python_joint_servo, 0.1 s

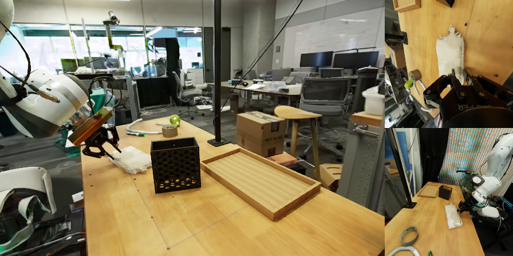R joints 22 -4 24 -151 -78 167 14, 331 357 50, 50 15 -85, -82 -24 -52, 31. Camera 334 -379 356, 37 87 -31, 91 -41 -5
arm.servo_j([0.376, -0.068, 0.414, -2.644, -1.361, 2.908, 0.236])
arm.gripper.move(0.031)

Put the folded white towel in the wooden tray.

arm.servo_j([0.379, -0.089, 0.415, -2.658, -1.343, 2.906, 0.230])
arm.gripper.move(0.030)
